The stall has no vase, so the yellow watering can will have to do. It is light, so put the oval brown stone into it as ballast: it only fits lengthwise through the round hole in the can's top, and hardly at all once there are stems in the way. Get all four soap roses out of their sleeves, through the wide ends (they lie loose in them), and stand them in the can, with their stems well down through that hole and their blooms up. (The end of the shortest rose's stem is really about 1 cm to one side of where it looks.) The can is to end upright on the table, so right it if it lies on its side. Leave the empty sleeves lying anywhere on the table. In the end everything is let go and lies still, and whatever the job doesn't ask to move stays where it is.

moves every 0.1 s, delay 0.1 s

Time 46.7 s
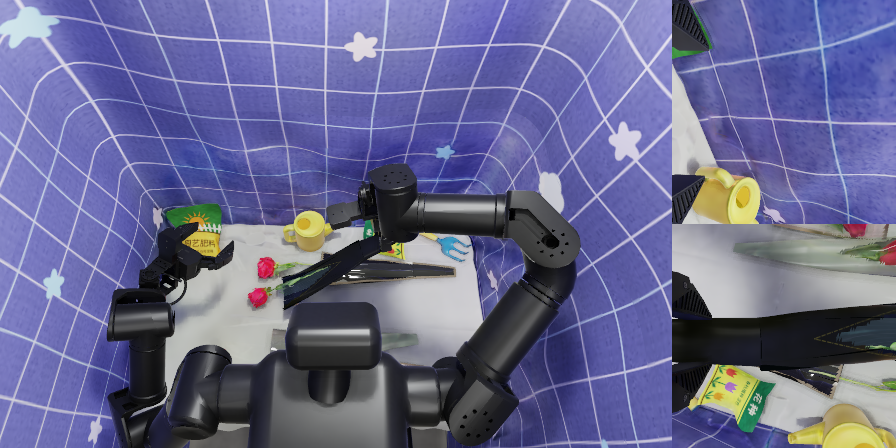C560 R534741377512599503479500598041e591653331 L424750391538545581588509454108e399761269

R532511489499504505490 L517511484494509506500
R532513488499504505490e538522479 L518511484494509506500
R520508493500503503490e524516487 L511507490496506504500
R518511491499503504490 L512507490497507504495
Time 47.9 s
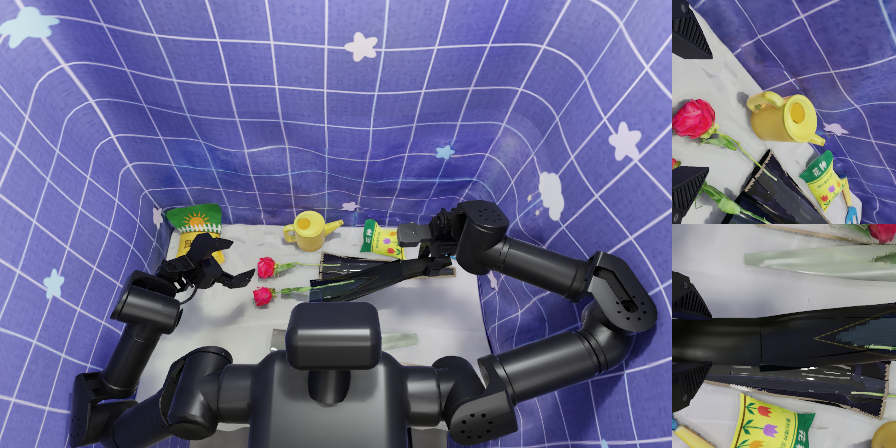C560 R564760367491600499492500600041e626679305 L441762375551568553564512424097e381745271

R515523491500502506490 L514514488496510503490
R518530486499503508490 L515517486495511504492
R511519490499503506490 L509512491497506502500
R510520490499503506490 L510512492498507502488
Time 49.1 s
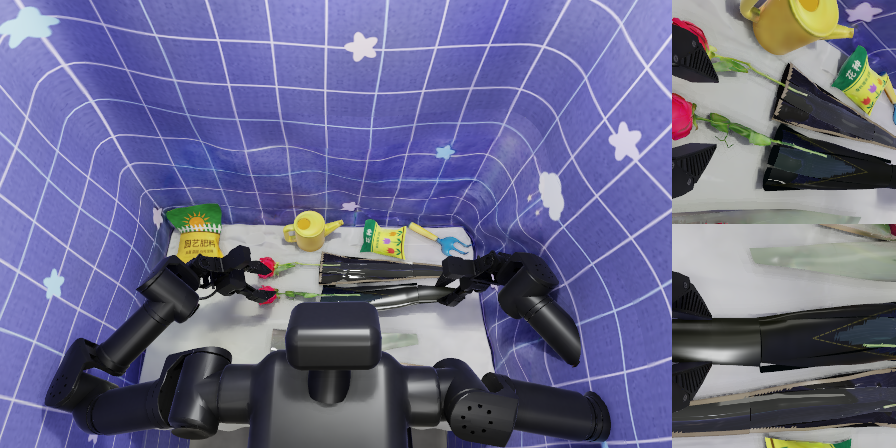C560 R580791357463593502502499600041e632710275 L458781362559579518524505403056e374733282

R505516494498502503490 L507510494498506502500
R504513496499501503490 L506508495499505501485
R503513497500501503490 L507508495499506501485
R504514496500502503490 L507509495498505501489
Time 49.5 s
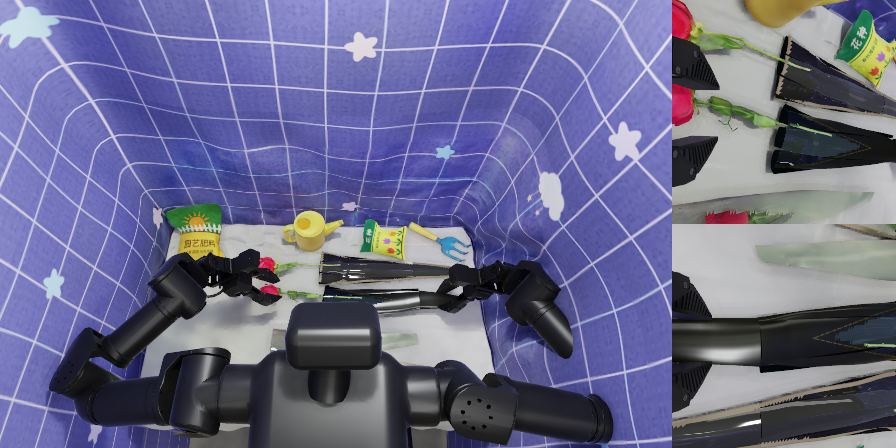C560 R582798355457590502504500600040e632709273 L461786359558581510513503401042e374732287

R502511497500501503490 L506507496499504500500
R502509497 L505505496499503500500
R502507498500501502490 L504505497499503501500
R502506499 L504504497499503501500
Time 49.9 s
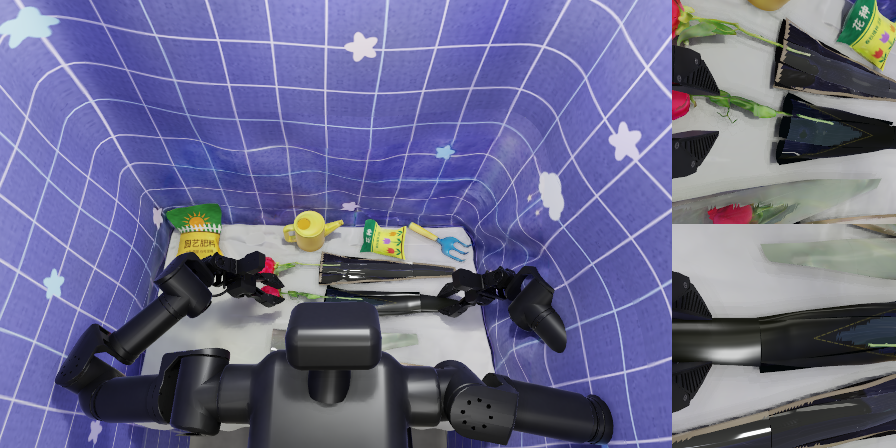C560 R583803354454589503505500600040e632710273 L463789358558582505507501400035e375734289

R502507498500501502490 L504504497499503500500
R501507498 L504505497
R501505499 L502504498499501500500
hold
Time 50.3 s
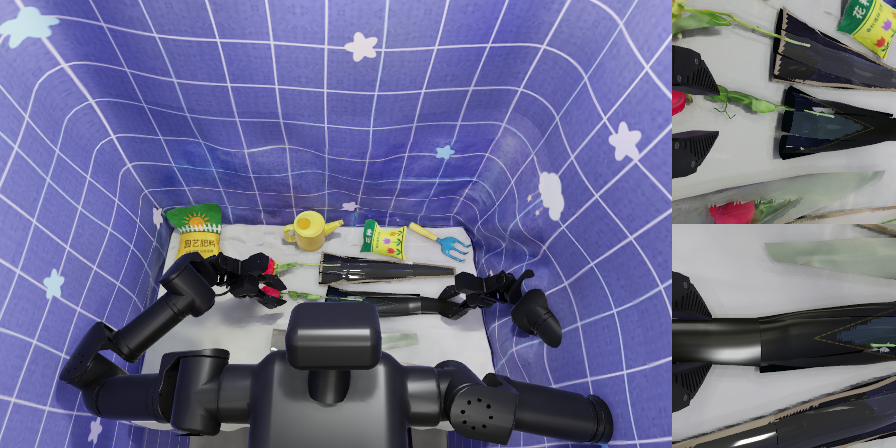C560 R584805353452588503506500600040e632710273 L465791357557582502504500400035e376735290

hold
hold
R500499502
hold
hold
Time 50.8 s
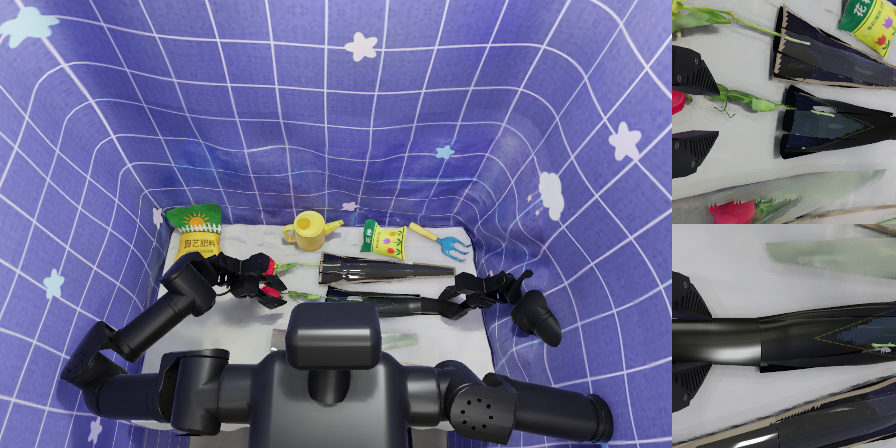C560 R584806353452588503506500600040e632710273 L465791357557582502503500400035e376735291

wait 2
L510505505500502500500
L521510509500504500500
L526515507500505500500
L522516506500504500500
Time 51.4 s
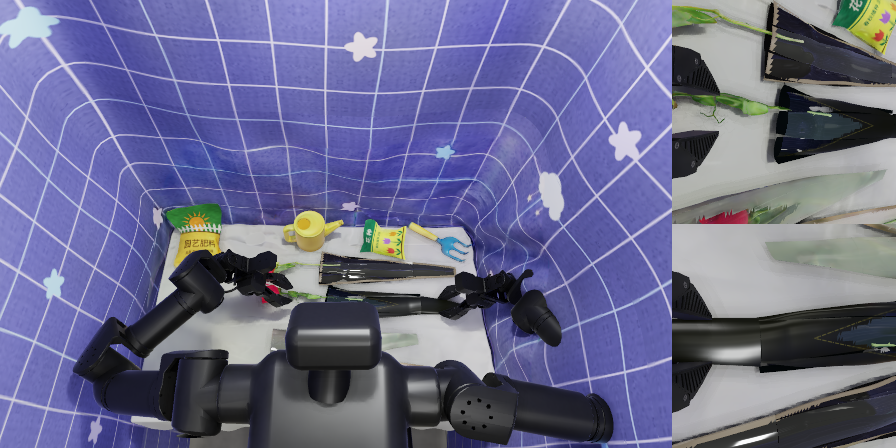C560 R584806353452588503506500600040e632710273 L470794359557582500500500400035e380740295

L516512503
L511511501
L509511500
L508511499
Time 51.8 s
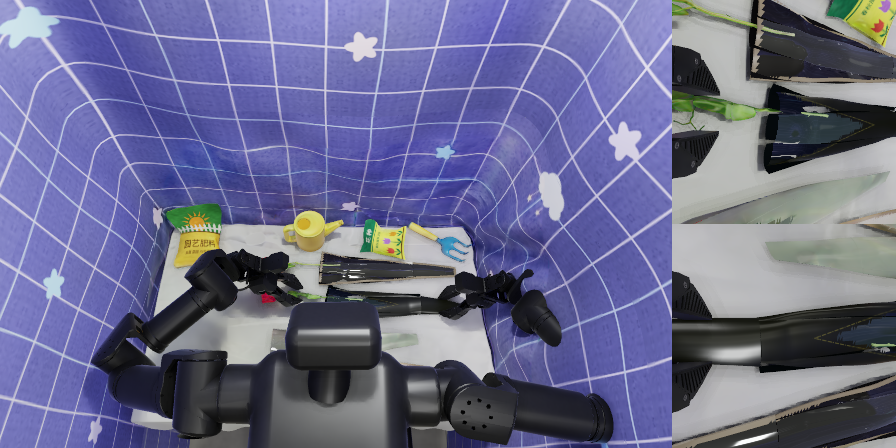C560 R584806353452588503506500600040e632710273 L476799360557582498497500400035e385745299

L504506500
L503505500
L504505500
L505506499
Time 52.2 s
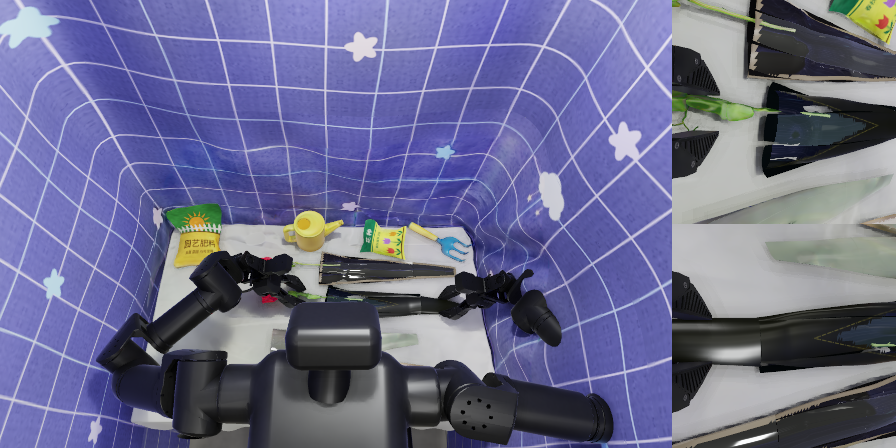C560 R584806353452588503506500600040e632710273 L478802360557582498497500400035e387747299

L504506500
L504506500
L504505500
L503503500500500500465
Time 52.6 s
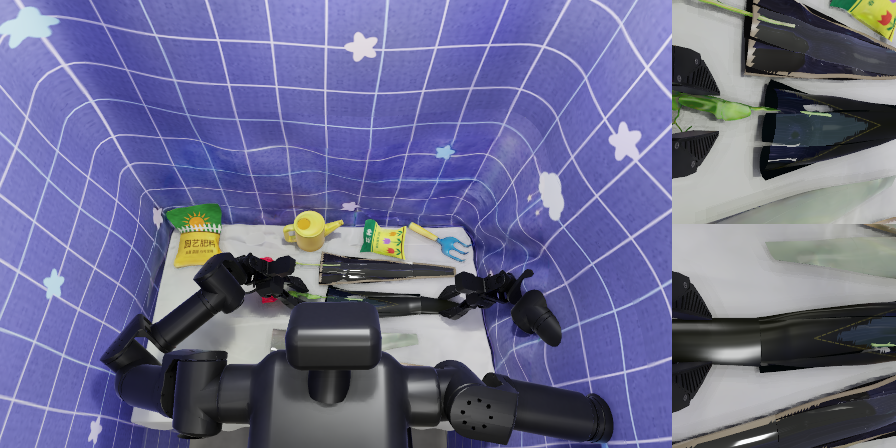C560 R584806353452588503506500600040e632710273 L480805360557582498497500400035e388748299

L501501501500500500465
L500500501500500500476
L500500500500500500495
hold
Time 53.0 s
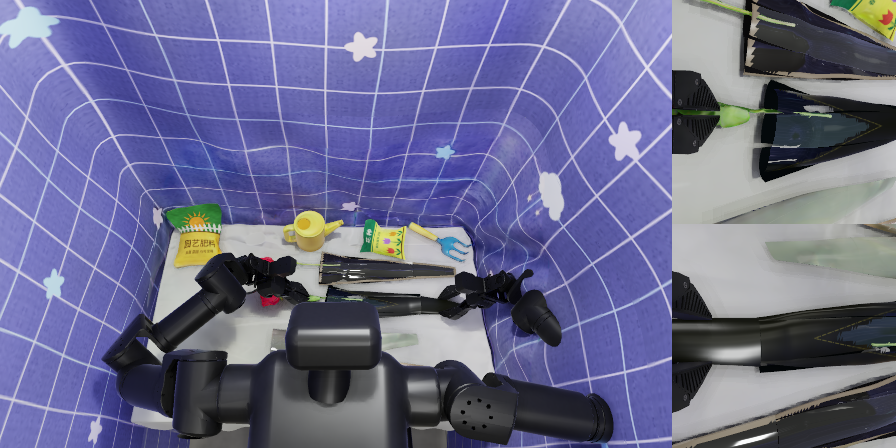C560 R584806353452588503506500600040e632710273 L480805360557582498497500400004e388748299

hold
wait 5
L486493501500500503498
L473487501501500507498
L477488504501500506498
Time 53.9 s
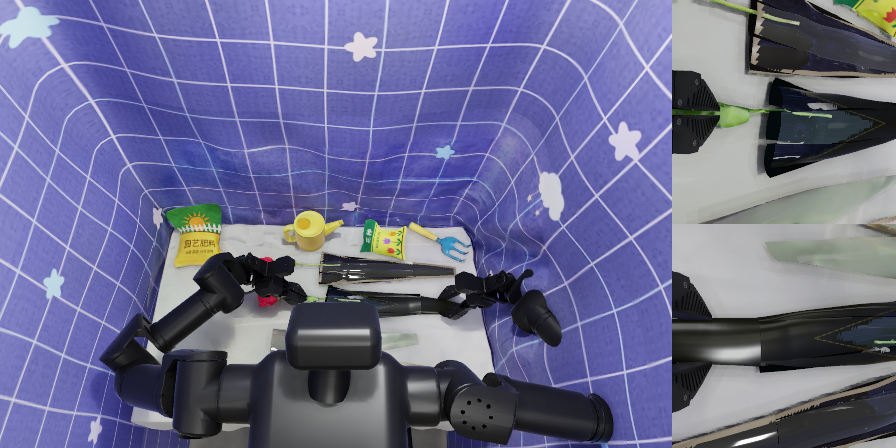C560 R584806353452588503506500600040e632710273 L479805360556583497497499400003e387747299

L478487503501501505498
L471485503501500507498
L467483504501500508498
L479488503501500505498
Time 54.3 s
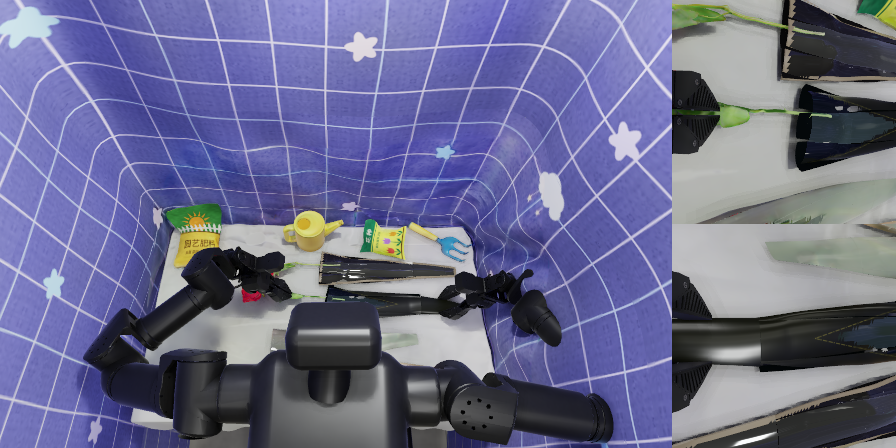C560 R584806353452588503506500600040e632710273 L466799360546589498497499400003e382740300

L478488504501500506498
L471485502501500507498
L467483504502500508498
L478488502501500506498
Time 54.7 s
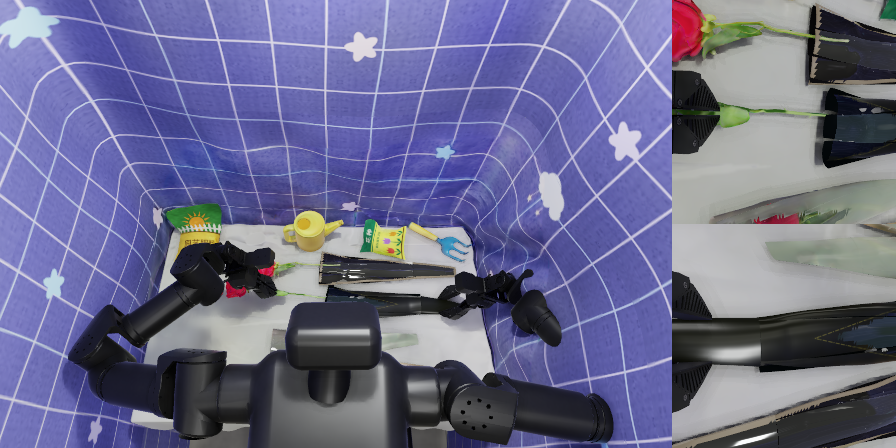C560 R584806353452588503506500600040e632710273 L455793361537593498497500400003e377733300

L485482506504504506498
L484474509507508509498
L489479509506505507498
L505481509507508504498
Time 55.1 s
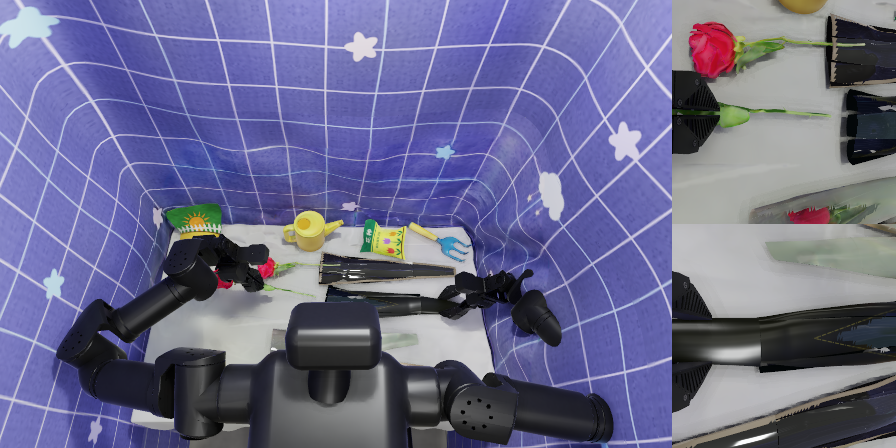C560 R584806353452588503506500600040e632710273 L447785364527596502490505401003e375727301

L514478511510513505498
L519473514512515505498
L519473514512515505498
L518473514512514505498
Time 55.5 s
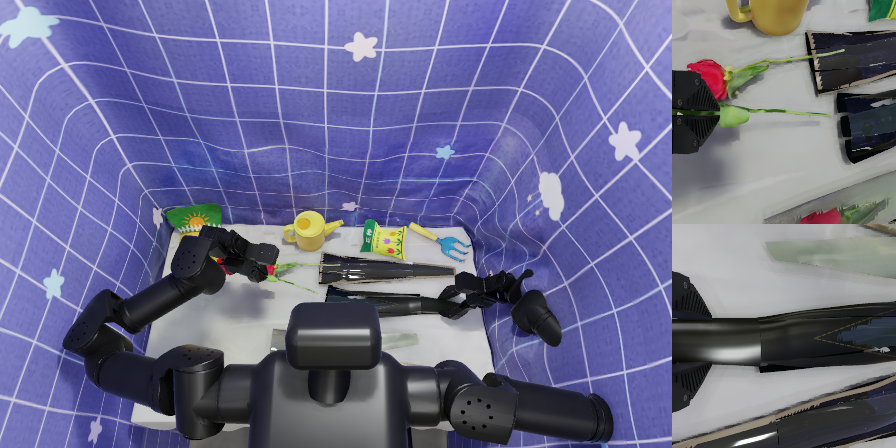C560 R584806353452588503506500600040e632710273 L452776369521597512472518406003e377727307

L518473514512514505498
R500500500500500501520 L518473514512515506498e507487521
R500500500500500501520 L517473514512515506498e506483521
R500500499500500500518 L515473515512515506498
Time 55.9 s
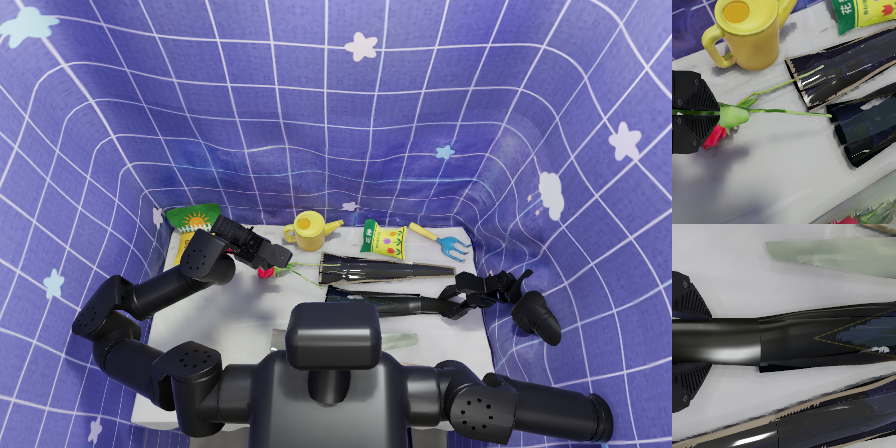C560 R584805354452588503506500600041e632710273 L458767374517596523454528416003e380725314

R499500499500500500508 L515475515511515506498
R500486499 L513476515511514506498
R500473499 L511476514511514506498e504482512
R490473494501499501500 L509479513510514506498e501480510
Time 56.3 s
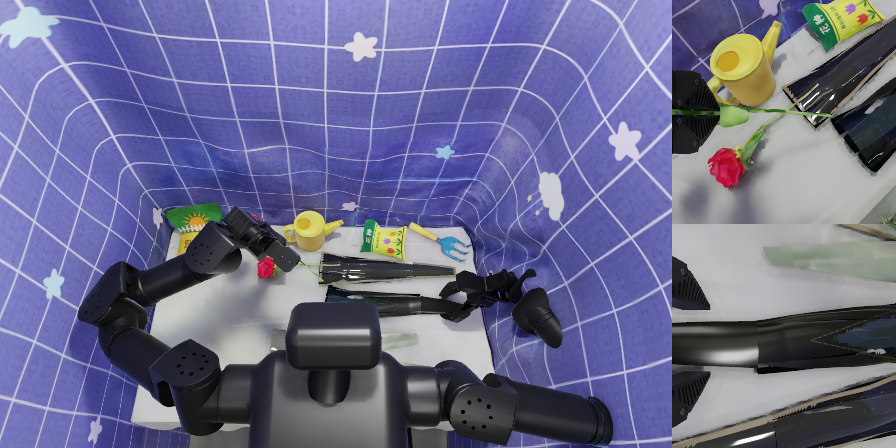C560 R584802353452588502506501600059e632711271 L465755381515592537432536437003e384721321

R480479485501498501500 L506481513509513506498
R482486484 L504487509506509504498
R480493482500498500500e498497488 L504488509506508503498
R475498478500497500500e499495489 L504487510507510504498
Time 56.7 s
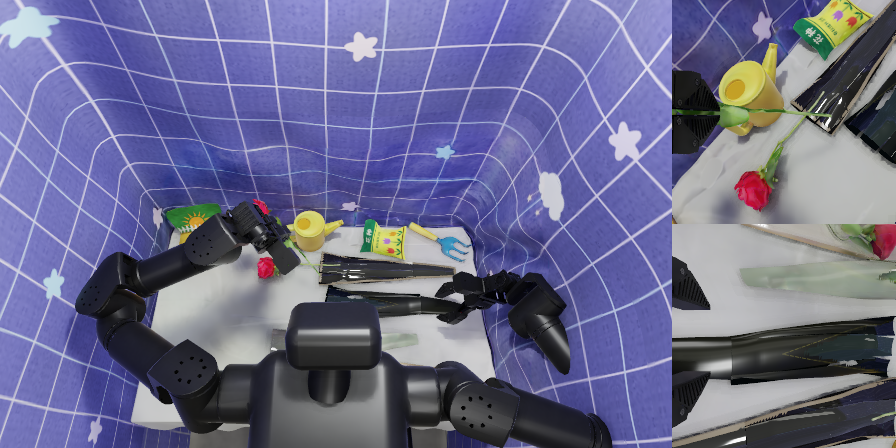C560 R578794348451587502504500600059e630713264 L468748385515588545419537454003e385715325

R475500476499497501500 L504487509506510504498e500484505
R475500477499497501500 L503487509506510505498e500483504
R474500477500497501500 L501487510507510506498
R475500477 L502488510506509504498
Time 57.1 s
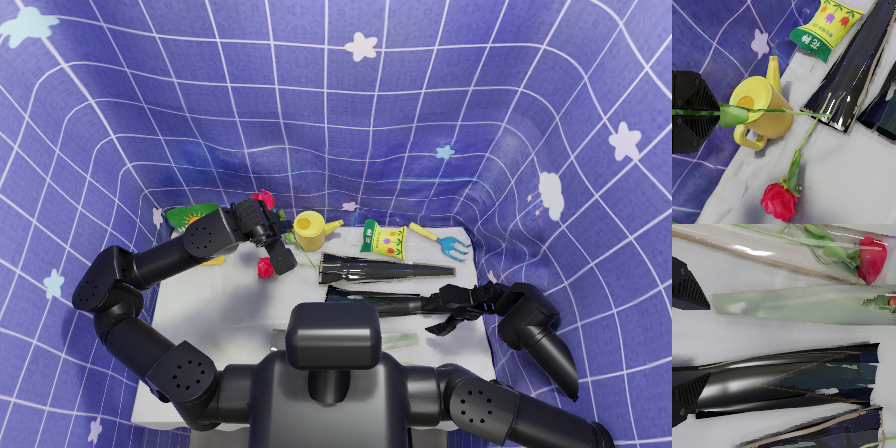C560 R568794339451587500499500600059e630711260 L469743388516585550411534471003e385710327

R475501476500498501500 L502489509506510504498
R472500475500497501500e500492495 L501488509506511505498
R474500476499497501500e502490498 L501489509506509505498
R486500485 L501487510507511506498
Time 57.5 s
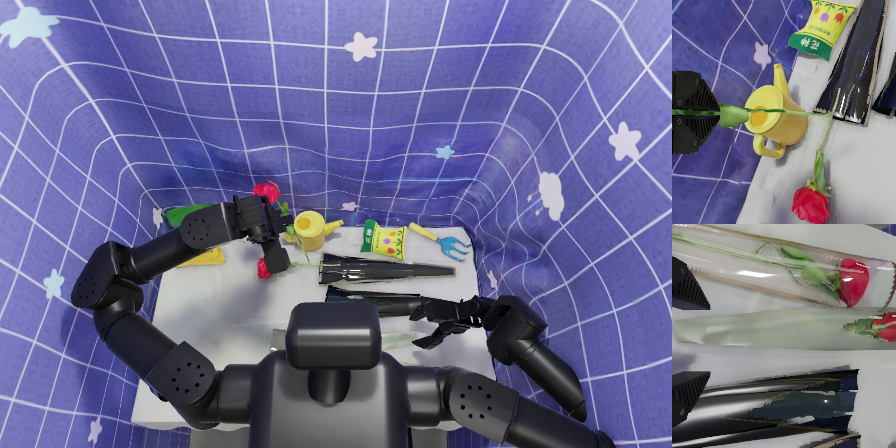C560 R558794331450586500497499600059e629711256 L470739391518582554406530486003e386708328

R496500495 L502486511508515507498e501484503
L501483513508515507498e502484503
L500483513508514507498
L502483513509515507498
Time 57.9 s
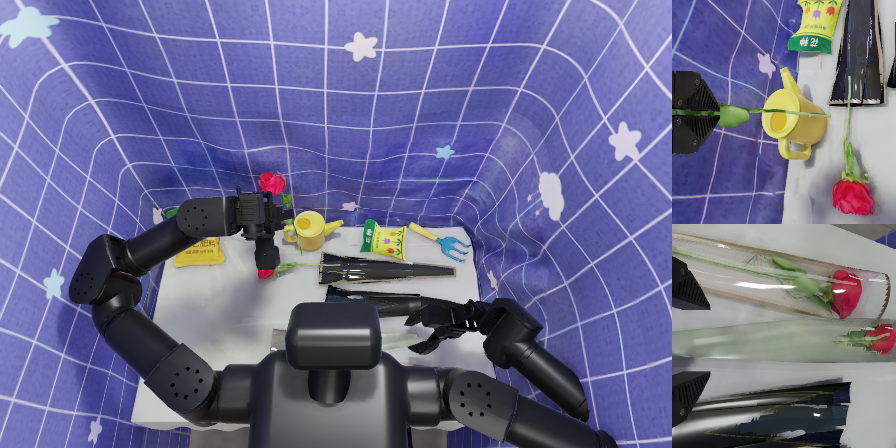C560 R555793327449586497495500600059e629709256 L471733396522578559403519512003e387702330

L501483513509515507498
L502483513508515507498
L503484513508515507498
L509488513508515507498
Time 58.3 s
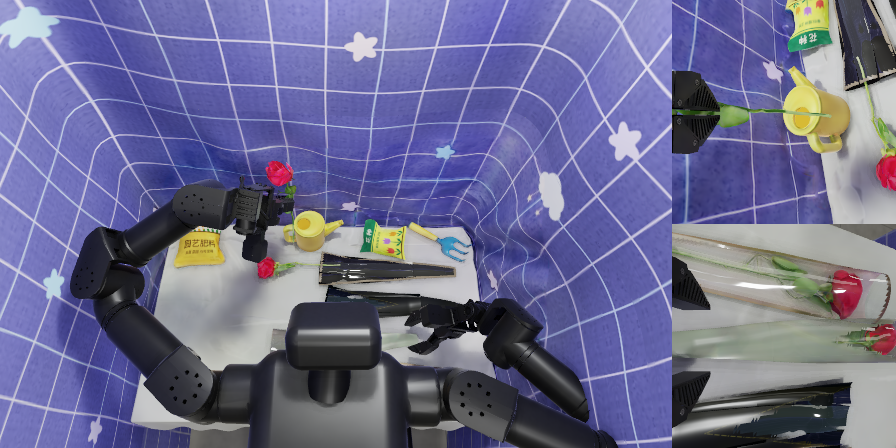C560 R555793327449586497495500600059e629709256 L472728401528573562407505536003e389698332

L515492512508515507498
L522498510506515507498
L523502508504513506498
L520503506503510504498
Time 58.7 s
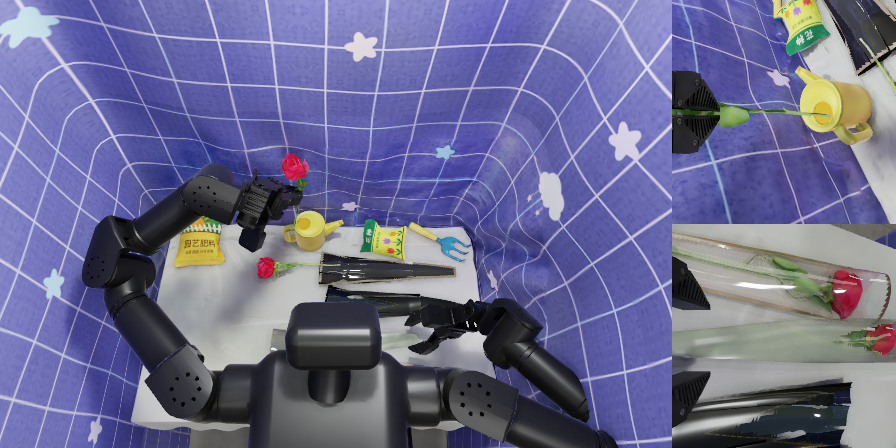C560 R555793327449586497495500600059e629709256 L479726405534570562418491556003e395696337

L515502505502507503498
L513502504501506503498
L511502503501505503498
L508501503501504502498
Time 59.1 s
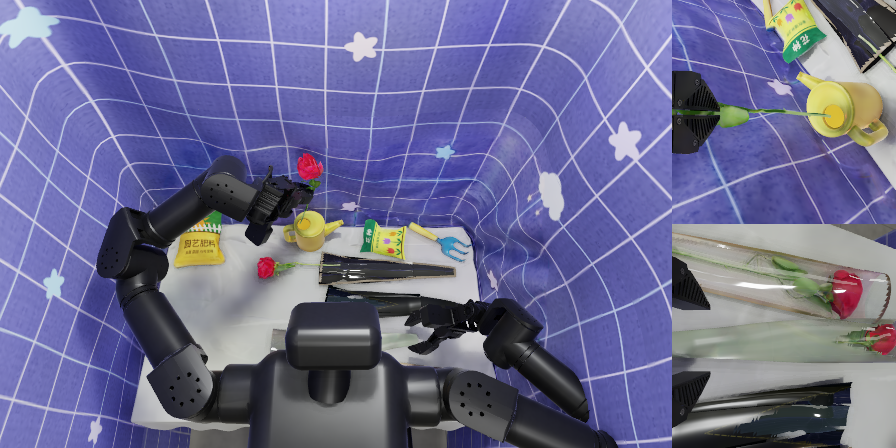C560 R555793327449586497495500600059e629709256 L486727407537570560425485564003e401695341

L507501503501503501498
L507501502501503501498
L507502501501503501498
L506502502501503501498
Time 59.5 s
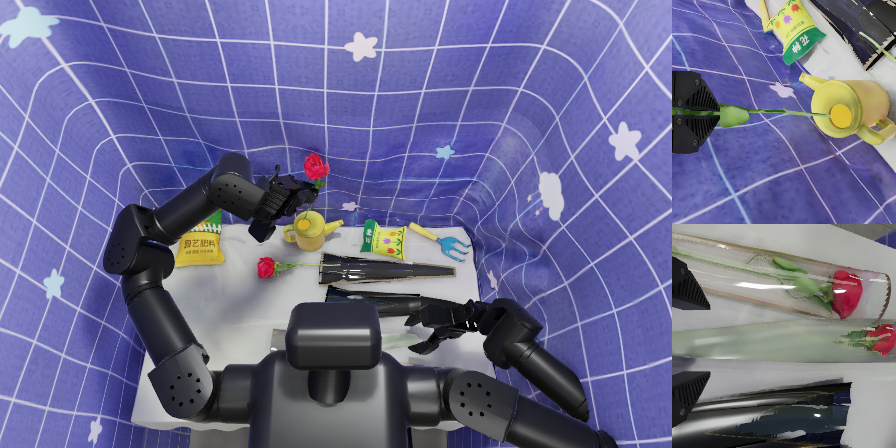C560 R555793327449586497495500600059e629709256 L489728409539570560429482568003e404695343

L505501501
L502500500
hold
hold
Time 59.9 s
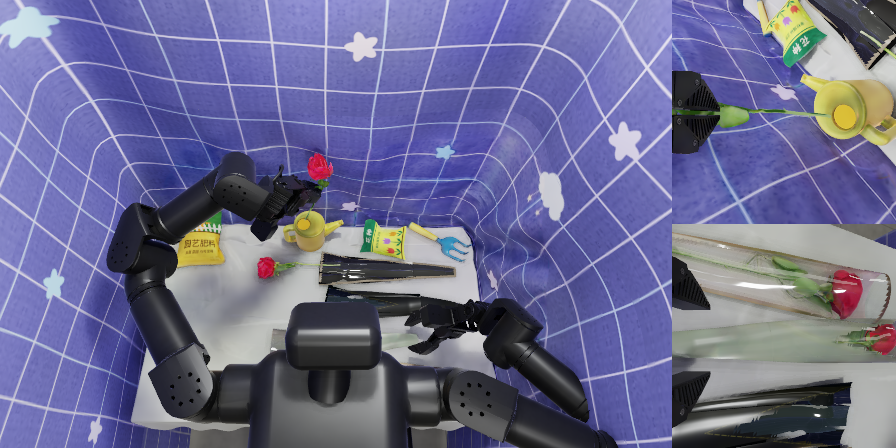C560 R555793327449586497495500600059e629708256 L491728409540570559431481569003e405696344

hold
Re505488508
Re508475516
R501501498e509470520
R501502498e507469522
R498500500e506468525
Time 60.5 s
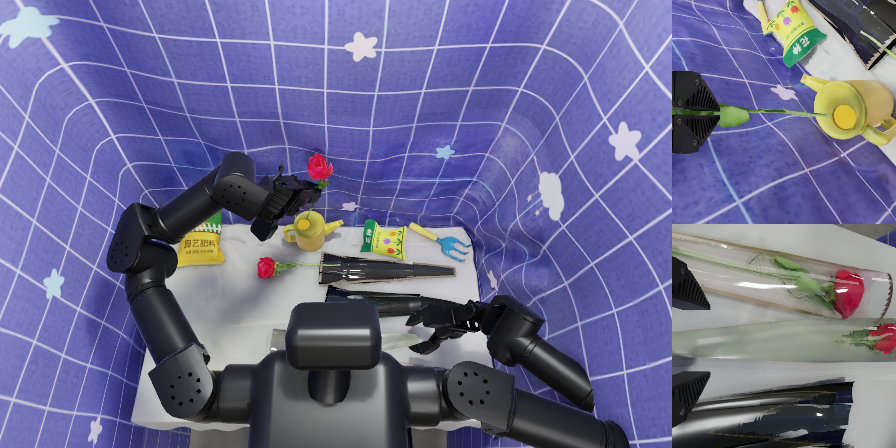C560 R556794327450587497495500600059e631701260 L491728409540570559431481569003e405696344

R494499502e505467529
R493498505e504469530
R493498505
R493498504
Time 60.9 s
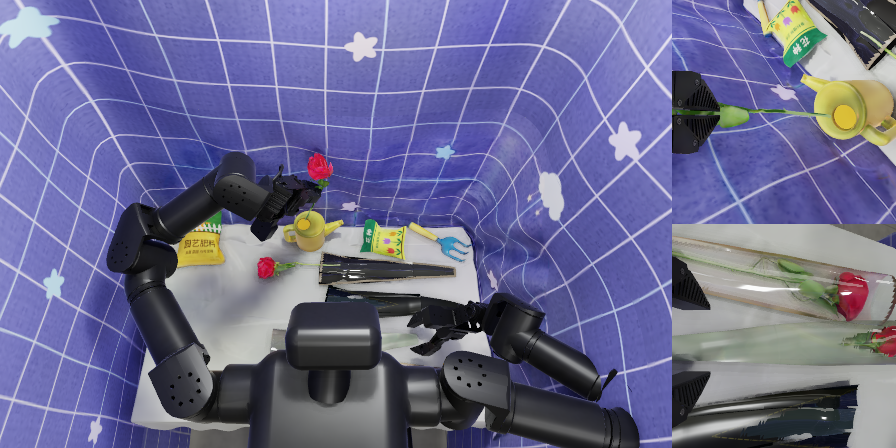C560 R557794326451587497495501600059e633694265 L491728409540570559431481569003e405696344

R495498503e502481519
R497499502e501482516
R497500500
R496500501
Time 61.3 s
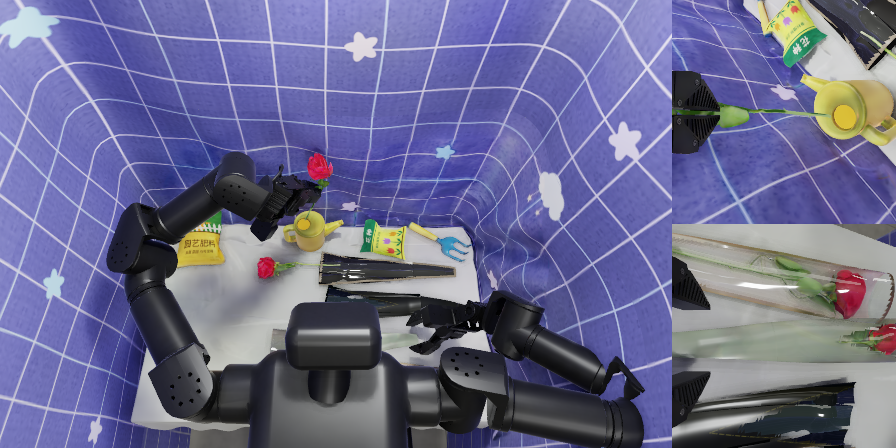C560 R556794327450587497495500600059e633690268 L491728409540570559430481569003e405696344

R497499502
R498499502
hold
hold
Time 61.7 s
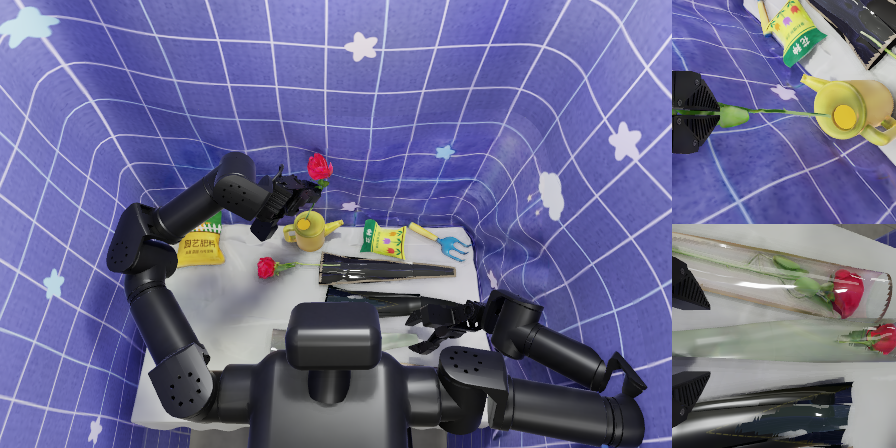C560 R555794327450586497495500600059e633689269 L491728409540570559430481569003e405696344

hold
hold
hold
R493510501 L499510502
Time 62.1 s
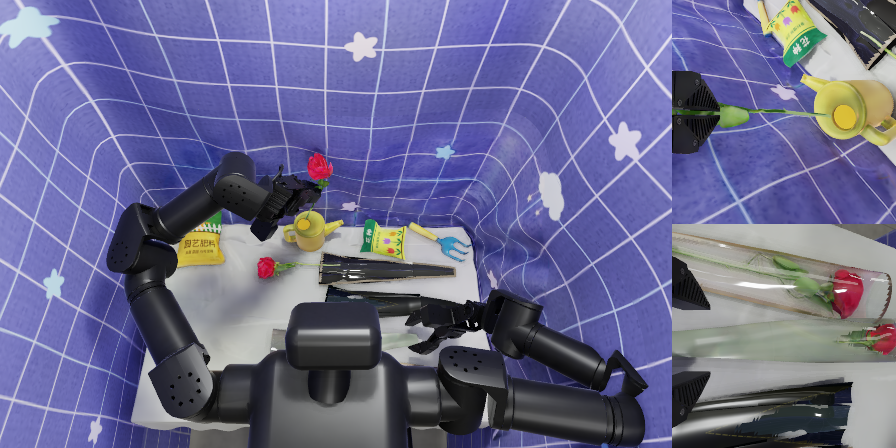C560 R555794327450586497495500600059e633690271 L491728409540570559430481569003e405696344

R487520501500498500500 L497520503
R485526498 L496529501
R485527499 L496531500
R488523497 L495533500
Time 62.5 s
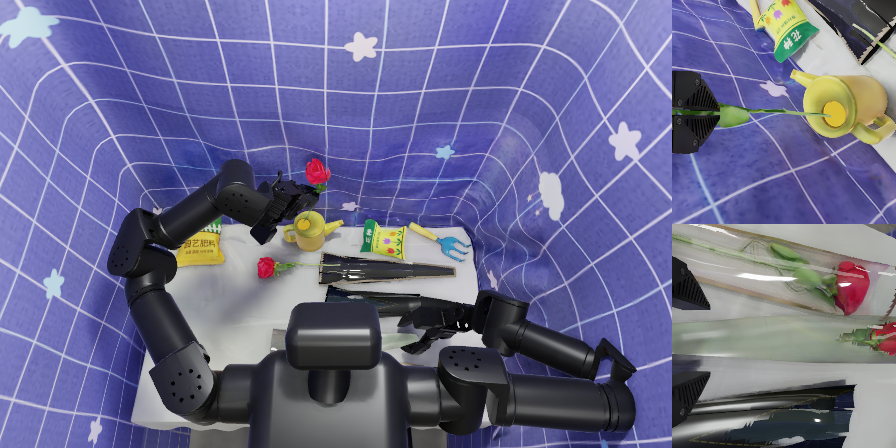C560 R550801329449586497493499600059e633695277 L489736411539570560430480569003e403701342

R490519496 L495532500
R495511497 L495529499
R499504498 L496525499
R502502500 L497520499
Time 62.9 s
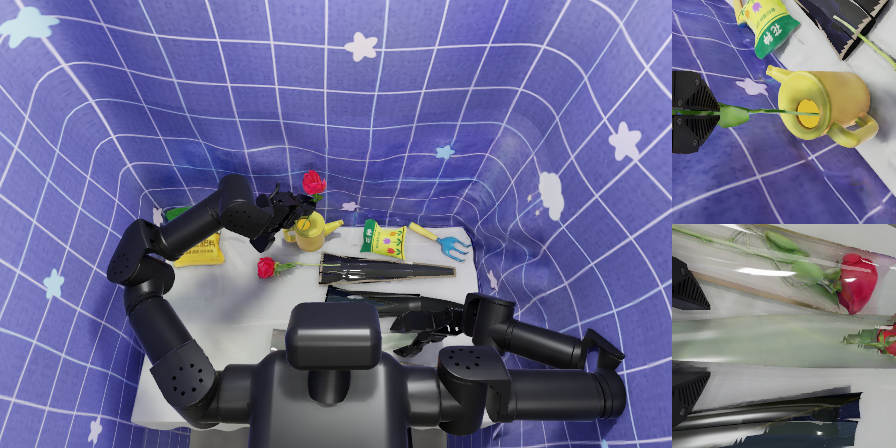C560 R546807328449586497493500600059e633699282 L486749411539570560430481569003e400708340

R501501499 L499512498
L499510499
L499510500
L499511499
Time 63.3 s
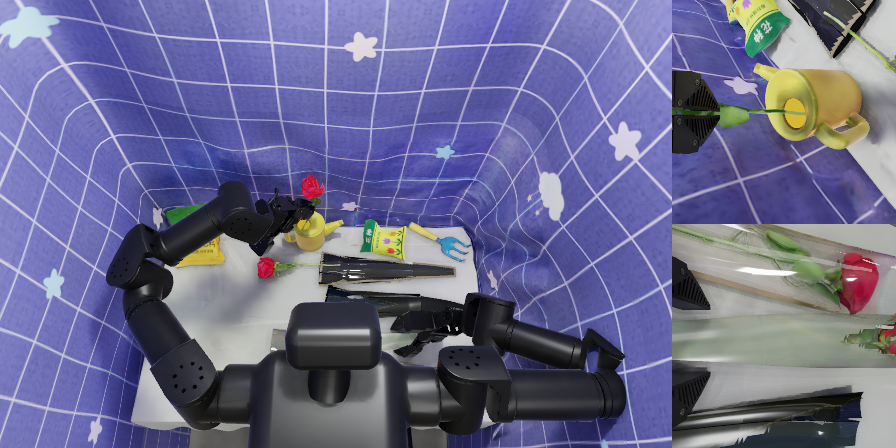C560 R547807328449586497493500600059e633699282 L485754411539570560430481569003e399711338

L500509499
L499508499
L499508499
L500508499
